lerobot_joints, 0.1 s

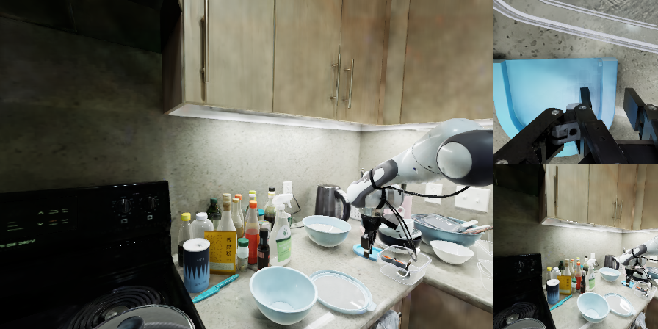R joints -23 58 -7 -69 9 128 -49, 665 -363 25, 0 -1 -100, -31 95 -1, 36. Camera 165 480 469, 88 -46 -9, -46 -89 2
{"j1.pos": -23.4, "j2.pos": 58.2, "j3.pos": -7.4, "j4.pos": -69.1, "j5.pos": 8.8, "j6.pos": 127.8, "j7.pos": -49.2, "grip.pos": 40}

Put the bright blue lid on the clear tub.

{"j1.pos": -23.8, "j2.pos": 60.0, "j3.pos": -7.0, "j4.pos": -67.6, "j5.pos": 8.7, "j6.pos": 128.8, "j7.pos": -50.7, "grip.pos": 41}
